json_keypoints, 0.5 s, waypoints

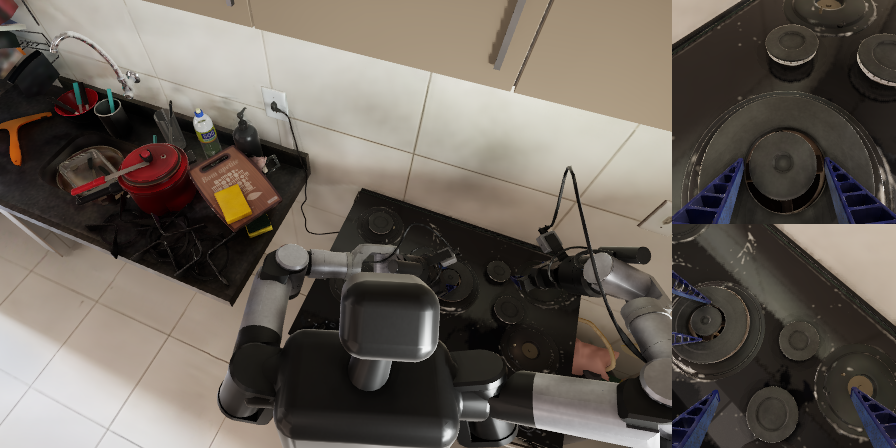R 349 -441 173, 53 26 -81, 44 -90 0, 102. L 389 -266 30, 25 -77 -59, -95 -31 0, 65. Camera -165 38 1162, 54 4 -84, 5 -100 -1
{"right": {"points": [285.2, -472.5, 270.3, 321.8, -386.2, 173.6, 375.6, -496.2, 173.3]}, "left": {"points": [359.5, -173.5, 100.0, 348.6, -279.2, 29.8, 429.9, -253.1, 29.8]}}

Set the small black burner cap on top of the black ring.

{"right": {"points": [285.0, -473.2, 270.1, 321.5, -386.5, 173.4, 375.6, -497.3, 173.1]}, "left": {"points": [353.8, -153.8, 145.2, 331.1, -263.1, 75.0, 435.4, -229.7, 74.6]}}
